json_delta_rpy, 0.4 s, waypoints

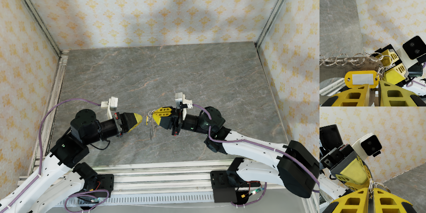R 169 13 295, 20 97 16, 91 -12 -40, 3. L 159 74 289, 40 -89 -21, -15 -29 94, 9. Camera -170 -3 975, 48 0 -88, -3 -100 -2

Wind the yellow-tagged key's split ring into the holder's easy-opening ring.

{"right": {"position": {"x": -11.9, "y": -4.0, "z": 12.3}, "rotation": {"roll": 4.4, "pitch": -1.5, "yaw": 7.9}, "grip": 0.00}, "left": {"position": {"x": -18.7, "y": -1.1, "z": 19.1}, "rotation": {"roll": -2.8, "pitch": -12.1, "yaw": -19.9}}}
